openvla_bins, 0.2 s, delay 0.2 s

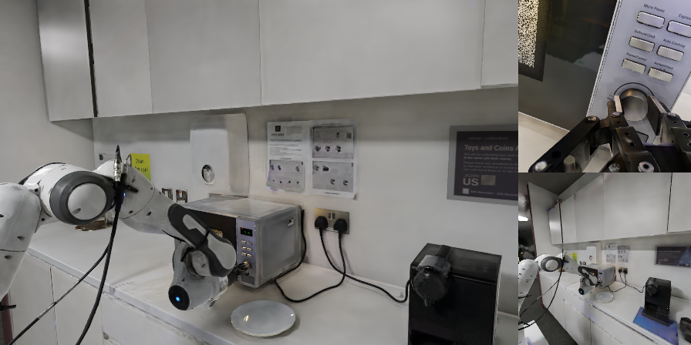R -53 327 1211, 45 0 89, 87 -22 -44, 30. Camera 564, -2 -99 -13

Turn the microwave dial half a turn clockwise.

128 128 128 163 129 196 0
